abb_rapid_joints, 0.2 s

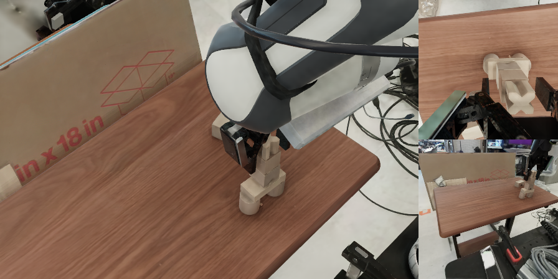R joints -4 15 -6 -134 2 148 -9, 513 -92 98, 0 0 -100, 4 100 0, 58. Camera 187 302 751, 47 -42 -78, -67 -74 0
MoveAbsJ [-3.6,14.7,-6.4,-133.6,1.9,148.4,-8.9], vmax, fine, tool0;
g_MoveTo 57.8;

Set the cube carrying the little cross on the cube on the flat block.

MoveAbsJ [-3.6,14.0,-6.5,-133.8,1.8,148.0,-8.8], vmax, fine, tool0;
